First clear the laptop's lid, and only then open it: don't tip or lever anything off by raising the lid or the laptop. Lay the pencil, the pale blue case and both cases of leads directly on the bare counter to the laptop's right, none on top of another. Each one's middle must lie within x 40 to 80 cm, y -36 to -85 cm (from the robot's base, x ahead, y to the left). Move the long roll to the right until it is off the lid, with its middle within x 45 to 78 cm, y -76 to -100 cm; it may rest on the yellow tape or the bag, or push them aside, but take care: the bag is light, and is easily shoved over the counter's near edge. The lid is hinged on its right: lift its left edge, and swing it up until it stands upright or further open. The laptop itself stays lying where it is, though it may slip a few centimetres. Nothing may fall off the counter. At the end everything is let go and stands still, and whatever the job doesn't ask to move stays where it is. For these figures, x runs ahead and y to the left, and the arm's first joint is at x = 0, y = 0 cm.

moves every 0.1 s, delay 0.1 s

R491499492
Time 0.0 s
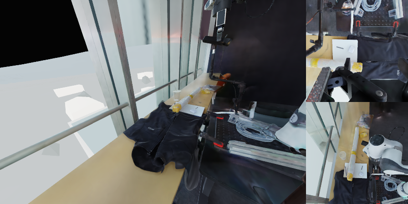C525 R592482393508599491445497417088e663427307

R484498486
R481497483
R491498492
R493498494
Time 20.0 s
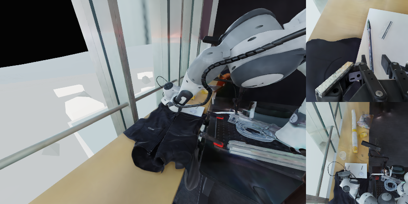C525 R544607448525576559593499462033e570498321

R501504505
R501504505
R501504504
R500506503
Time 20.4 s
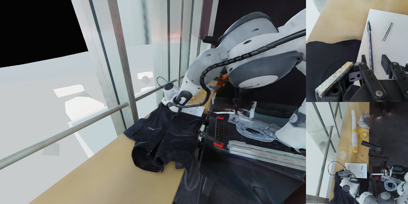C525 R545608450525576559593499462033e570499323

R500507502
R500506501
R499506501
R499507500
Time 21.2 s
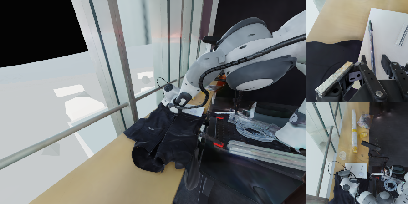C525 R545611452525576560593499462033e570501324

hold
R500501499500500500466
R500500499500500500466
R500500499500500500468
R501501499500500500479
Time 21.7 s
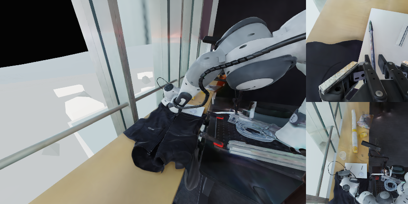C525 R545610452525576560593499463016e570501324

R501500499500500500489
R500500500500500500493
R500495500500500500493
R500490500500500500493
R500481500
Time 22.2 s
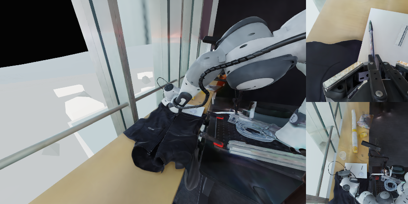C525 R545610451525576560593499463007e571500324

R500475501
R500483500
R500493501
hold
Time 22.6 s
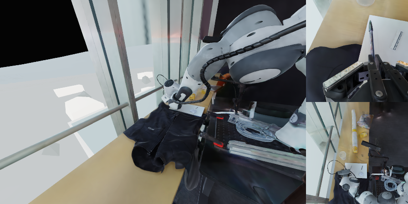C525 R545603451525577559593499462007e571495322

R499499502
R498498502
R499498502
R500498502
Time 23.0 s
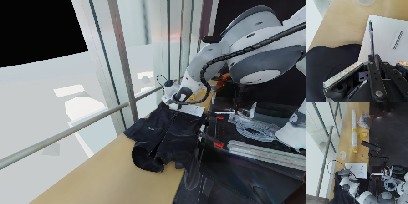C525 R545604451525577559593499463007e571496322

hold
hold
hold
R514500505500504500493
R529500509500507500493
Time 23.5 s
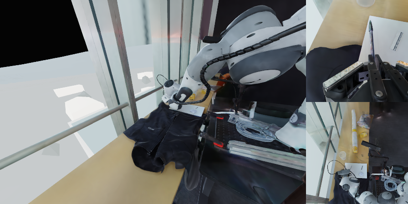C525 R546603452525576560592500462007e571496323

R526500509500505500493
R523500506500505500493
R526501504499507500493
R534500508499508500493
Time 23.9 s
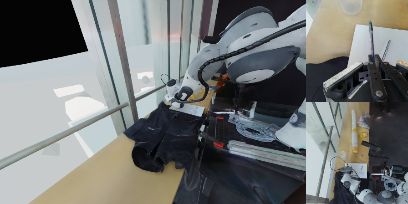C525 R557604455531576557589499454007e571495325

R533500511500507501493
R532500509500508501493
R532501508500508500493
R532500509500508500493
